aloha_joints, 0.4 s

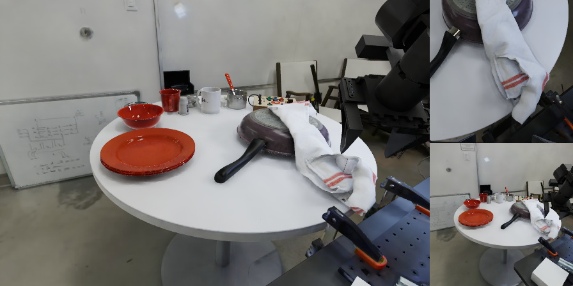R joints -12 71 52 -39 8 16, 272 -66 163, 49 -24 -84, -49 -87 -4, 74. Camera 50 326 361, 81 -37 -47, -40 -92 3
[-0.203, 1.242, 0.912, -0.682, 0.131, 0.280, 1.00]

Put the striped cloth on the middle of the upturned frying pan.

[-0.262, 1.292, 0.828, -0.660, 0.162, 0.338, 1.00]
